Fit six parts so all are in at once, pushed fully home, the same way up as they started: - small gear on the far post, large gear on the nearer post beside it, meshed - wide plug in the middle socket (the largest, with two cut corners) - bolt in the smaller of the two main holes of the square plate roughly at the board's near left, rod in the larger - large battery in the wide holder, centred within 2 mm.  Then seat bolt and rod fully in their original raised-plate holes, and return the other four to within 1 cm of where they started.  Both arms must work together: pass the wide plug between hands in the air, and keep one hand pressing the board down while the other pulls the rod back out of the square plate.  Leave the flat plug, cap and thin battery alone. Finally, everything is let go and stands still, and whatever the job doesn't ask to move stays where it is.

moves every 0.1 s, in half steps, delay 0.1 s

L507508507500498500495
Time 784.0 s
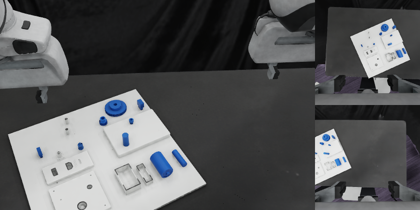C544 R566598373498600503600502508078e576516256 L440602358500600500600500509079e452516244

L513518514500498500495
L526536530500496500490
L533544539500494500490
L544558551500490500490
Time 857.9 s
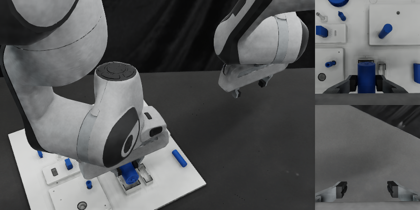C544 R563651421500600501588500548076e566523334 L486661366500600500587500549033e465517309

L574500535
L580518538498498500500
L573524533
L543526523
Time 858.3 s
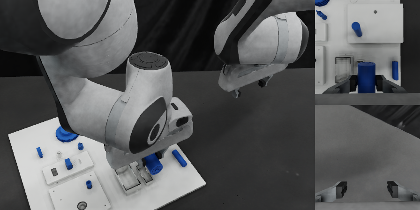C544 R563651421500600501588500548076e566523334 L501663373500600500587500549033e470520311

L525528512
L505520503
L500506502
hold
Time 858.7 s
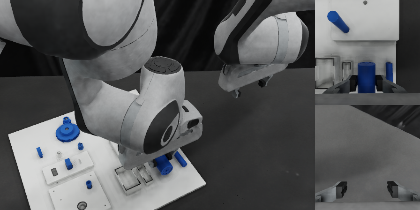C544 R563651421500600501588500548076e566523334 L504666374500600499587500549033e474523315

hold
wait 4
L500508500
L500516500500498500500
L500518502
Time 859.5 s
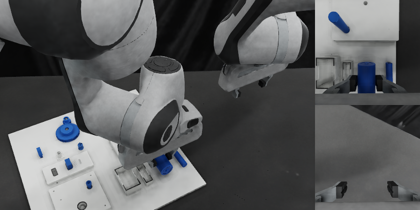C544 R563651421500600501588500548076e566523334 L504667374500600499587500550033e474524316

L502514502
L502506502
L502504502
L500506502
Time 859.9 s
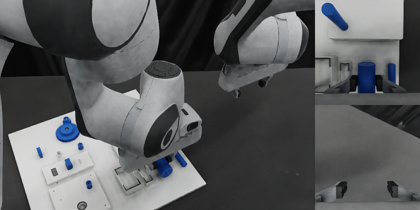C544 R563651421500600501588500548076e566523334 L504669374500600499586500550033e475525317

L502506502
L502504502500500500514
L502502502500500500509
L500502502500500500506
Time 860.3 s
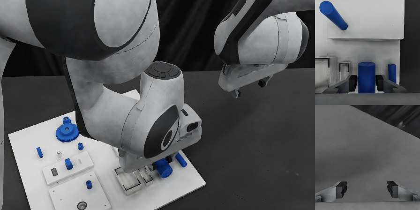C544 R563651421500600501588500548076e566523334 L504669374500600499586500550040e475525318

hold
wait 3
L500488500
L500476500
L485460495500500500495
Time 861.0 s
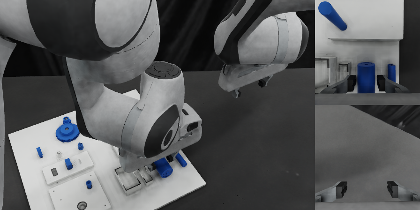C544 R563651421500600501588500548076e566523334 L505669374500600499586500550039e475524317

L469456487500500500495
L436472475500502500495
L415490467500502502494
L396502462500502502491
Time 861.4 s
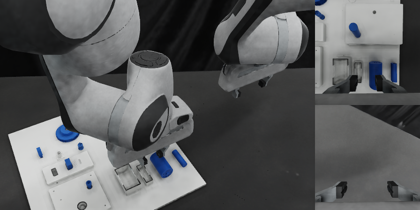C544 R563651421500600501588500548076e566523334 L493662370500600499587500550029e468519310

L393500461502502500495
L397498462502502498506
L402500465
L424502471
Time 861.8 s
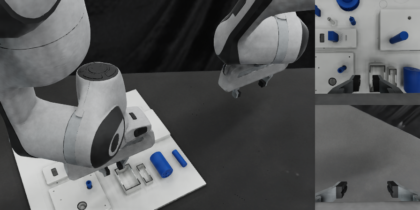C544 R563651421500600501588500548076e566523334 L472663363500600500587500549023e460516308

L439504477
L463510484
L476516490
L493512495
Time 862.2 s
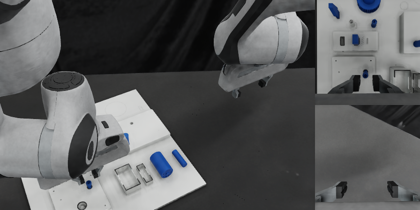C544 R563651421500600501588500548076e566523334 L463664360501600500587500549023e457515307

L500504498
hold
hold
hold
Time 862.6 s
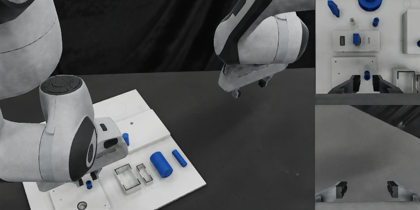C544 R563651421500600501588500548076e566523334 L462665360501600500587499549023e457516309

hold
L502506500
L502512502
L502520502
L501524504
L498520502
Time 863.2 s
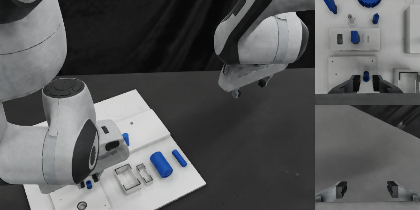C544 R563651421500600501588500548076e566523334 L463668359501600500587500549023e457517312

L498514502
L498506502500500500495
L500502502500500500495
L500502500500500500490
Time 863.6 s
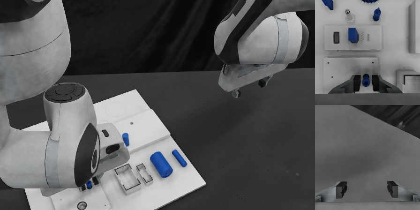C544 R563651421500600501588500548076e566523334 L463670360501600500587500549018e458519315

L500502500500500500493
L500502500500500500492
L498502500500500500494
L500502500500500500495
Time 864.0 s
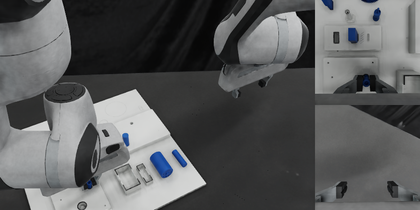C544 R563651421500600501588500548076e566523334 L463670360501600500587500549012e458519315

L500502500500500502495
L500502500500500502505
hold
hold
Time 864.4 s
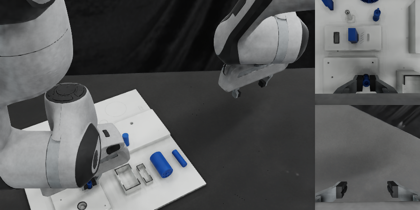C544 R563651421500600501588500548076e566523334 L463670360500600500587500549012e458519314

hold
L500496498
L499490496
L499482496
L499476496
L500466498
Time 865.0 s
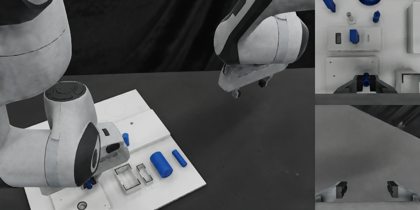C544 R563651421500600501588500548076e566523334 L463667359500600500587500549012e458517311

L500458498498500498500
L508442513495500497500
L513434528495500497500
L530452564493500497500
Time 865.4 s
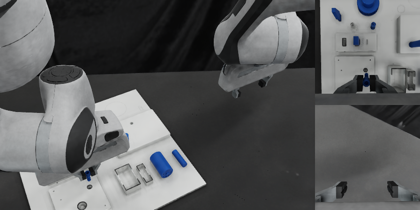C544 R563651421500600501588500548076e566523334 L464657362502600498587499549012e456514304

L542476586489500496500
L552500604487500494500
L552502608487500494500
L548498605489500494500
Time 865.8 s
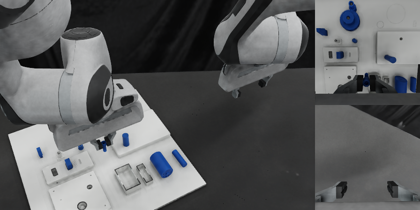C544 R563651421500600501588500548076e566523334 L472654379504600492587500549012e458516308

L548496605489500494500
L547504599489500494500
L543512592491500496500
L528532562493500497500
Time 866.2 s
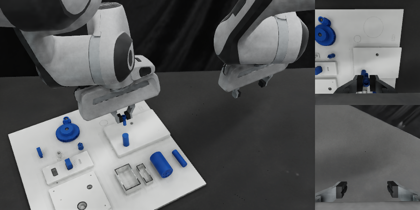C544 R563651421500600501588500548076e566523334 L483656402509598484587500549012e464525323

L515546538495500497500
L504544513
L501532508
L500508502
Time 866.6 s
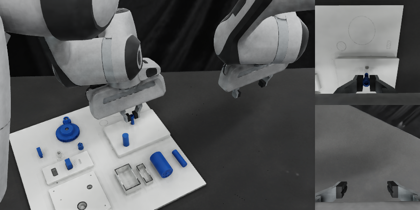C544 R563651421500600501588500548076e566523334 L485664407510598482587500549012e466532331

hold
L498494502
L500496500
L500496500
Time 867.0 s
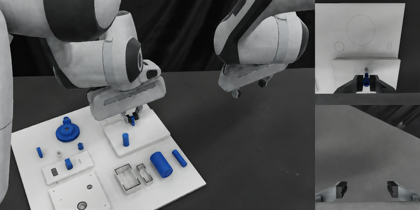C544 R563651421500600501588500548076e566523334 L486665407510598482587500549012e467533332

L500496500
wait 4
L494504503
L491506508
L492510510
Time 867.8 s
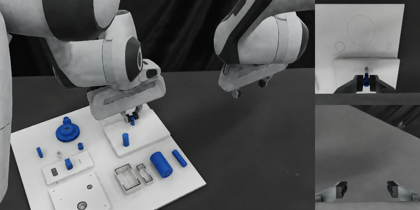C544 R563651421500600501588500548076e566523334 L485665407510598482587500549012e466533332

L498510511
L499508508
L499506506
L497506505502500502500
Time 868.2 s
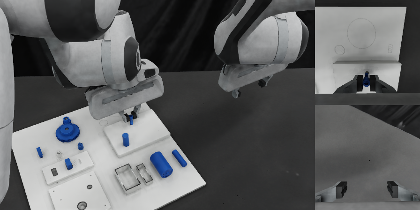C544 R563651421500600501588500548076e566523334 L484666408510598482587500549012e466534333

L497506505
L498506502512500508500
L500506498521500513500
L499504496525500514500
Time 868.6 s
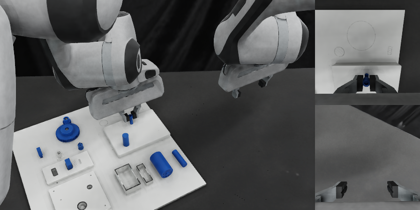C544 R563651421500600501588500548076e566523334 L484667409506599489587500549012e468534332

L499504496520500511500
L500502498512500508500
L500504498507500505500
hold
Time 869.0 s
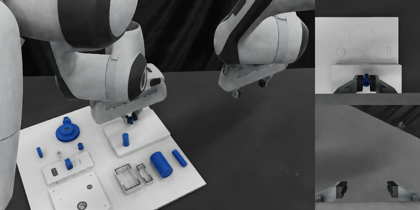C544 R563651421500600501588500548076e566523334 L484667409501600499587500549012e471533330

hold
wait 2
L500506500
L500512500
L500514500
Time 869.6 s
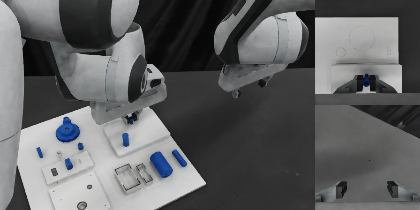C544 R563651421500600501588500548076e566523334 L484668408500600500587500549012e471533330

L500510500
L500504500
L500504500
L500504500500500500514
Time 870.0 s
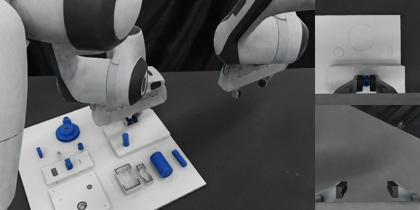C544 R563651421500600501588500548076e566523334 L484669408500600500587500549012e472534331

L500504500500500500509
L500504500500500500506
hold
hold
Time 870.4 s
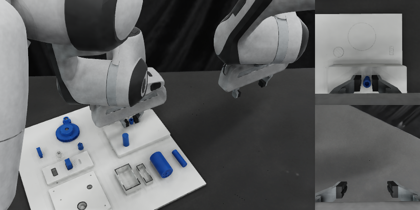C544 R563651421500600501588500548076e566523334 L484670408500600500587500549019e472534331

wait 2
L500488500
L500476500
L483464497500500500525
L464464492500500502525
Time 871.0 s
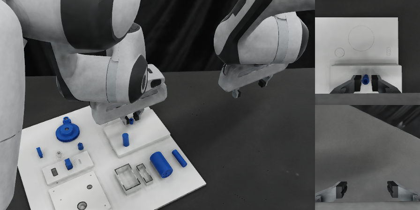C544 R563651421500600501588500548076e566523334 L484666409501600500587499549030e470532329

L432480486500500502514
L414494483
L395504483
L391502481
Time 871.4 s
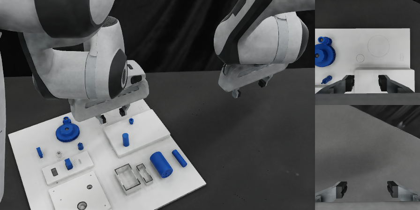C544 R563651421500600501588500548076e566523334 L470663406500600500587500549045e465529327

L401500481
L407500482
L426504487
L439508489
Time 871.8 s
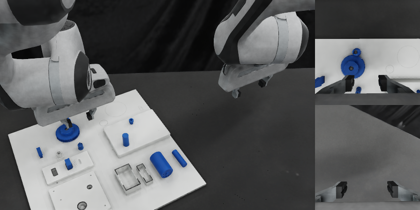C544 R563651421500600501588500548076e566523334 L447664403500600500587500549045e457527327

L464512492
L479518496
L494514499
L498506500
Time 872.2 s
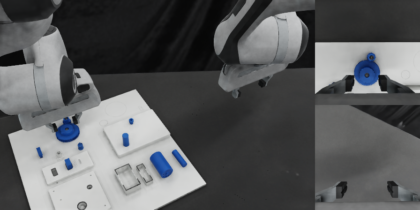C544 R563651421500600501588500548076e566523334 L441667402500600500587500549045e454528328

hold
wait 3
L500506502
L501512504
L501518504
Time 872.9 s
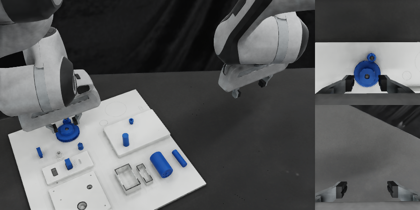C544 R563651421500600501588500548076e566523334 L441667402500600500587500549045e454529329

L501518504
L500514502
L500512502
L498508502500500500495
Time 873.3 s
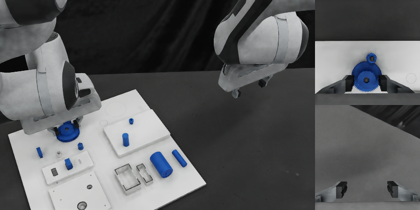C544 R563651421500600501588500548076e566523334 L442670402500600500587500549045e454530331

L498506502500500500495
L499502504500500500490
L500500502500500500490
L500502502500500500490
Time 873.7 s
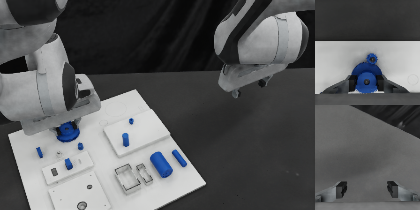C544 R563651421500600501588500548076e566523334 L441670402500600500587500549033e454531332

L500502502500500500490
L500502502500500500495
L500502502500500500495
L500502500500500500495
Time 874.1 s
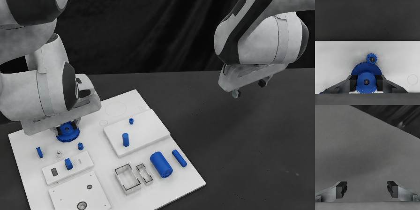C544 R563651421500600501588500548076e566523334 L442671402500600500587500549033e454530331

L500502500500500500505
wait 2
L500496498
L501490496
L501482496
L501474496
L499470496
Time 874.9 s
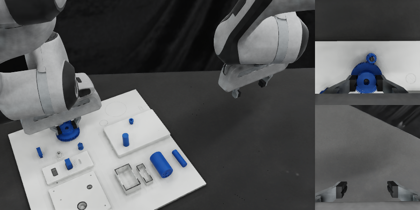C544 R563651421500600501588500548076e566523334 L442668402500600500587500549033e454529330

L499472496
L506470501
L513468506
L535476524
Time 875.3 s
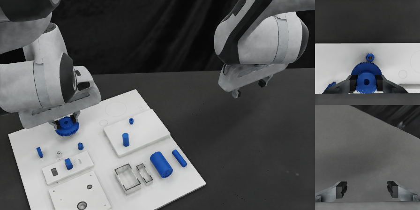C544 R563651421500600501588500548076e566523334 L443664403500600500587499549033e454527328

L552488537
L571502554
L580508561
L577506563
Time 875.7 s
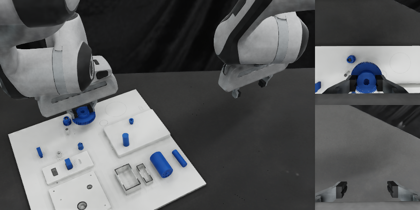C544 R563651421500600501588500548076e566523334 L457663413500600500587499549033e460530330

L572504560
L558508548
L548512540
L527518524
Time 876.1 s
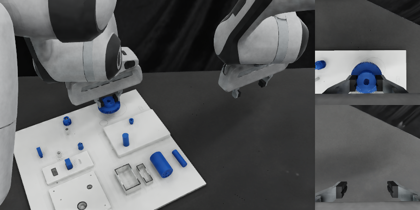C544 R563651421500600501588500548076e566523334 L470665424500600500587500549033e465537335

L512518512
L500510502
hold
L500494500
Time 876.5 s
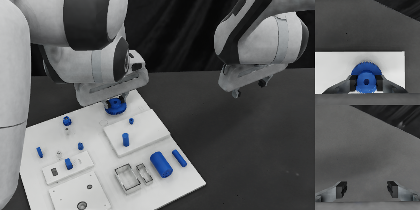C544 R563651421500600501588500548076e566523334 L472668426500600500587500549033e467540338

L500494498
L500494498
L500496498
hold
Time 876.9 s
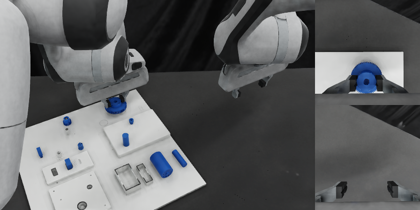C544 R563651421500600501588500548076e566523334 L472668426500600500587500549033e467540338

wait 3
L498504500
L498510502
L498514502
L500514502
L502510502
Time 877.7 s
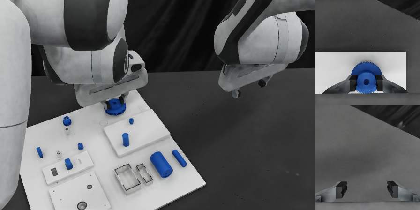C544 R563651421500600501588500548076e566523334 L472670425500600500587500549033e467540338

L500506502
L500506502
L501504504
L503504504500500498514
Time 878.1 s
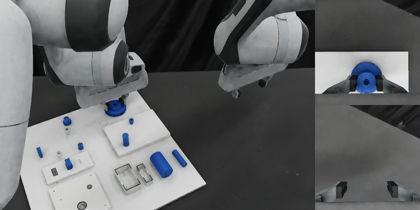C544 R563651421500600501588500548076e566523334 L472670425500600500587500549033e467541339

L502502502500500498509
L500502500500500500506
hold
hold
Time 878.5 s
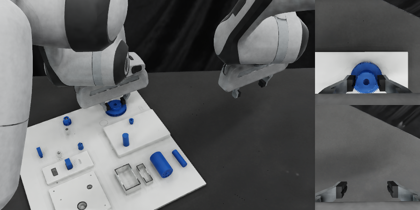C544 R563651421500600501588500548076e566523334 L472671426500600500587500549040e467541339

hold
hold
L500488500
L500476500
L480466489500500500495
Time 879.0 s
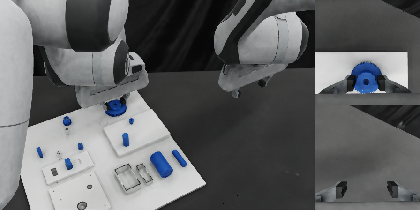C544 R563651421500600501588500548076e566523334 L472669426500600500587500549040e466540338

L458468479498500500495
L424482465498500500495
L411492459500502498495
L407498456502502500493
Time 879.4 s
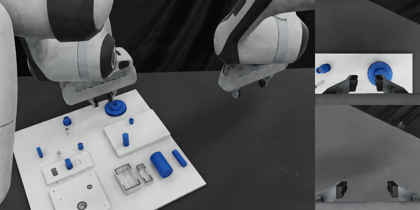C544 R563651421500600501588500548076e566523334 L459665420500600499587501549030e462535335

L411496457
L428498464500500498506
L438500471
L462508481
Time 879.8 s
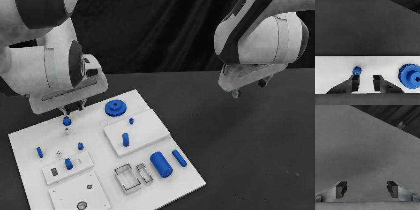C544 R563651421500600501588500548076e566523334 L442665413500600499587500549026e455532333

L479514487
L497510496
L498506500
hold
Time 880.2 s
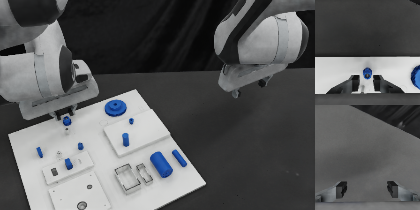C544 R563651421500600501588500548076e566523334 L439666411500600500587500549026e453532333

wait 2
L502506502
L503512506
L503516506
L501516504
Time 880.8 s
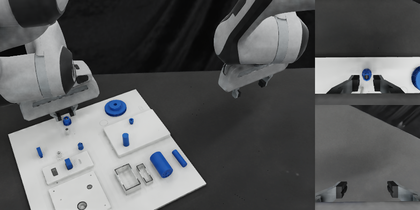C544 R563651421500600501588500548076e566523334 L440668412500600500587500549026e453533334

L500512500
L500512500
L500508502500500500495
L500504502500500500495
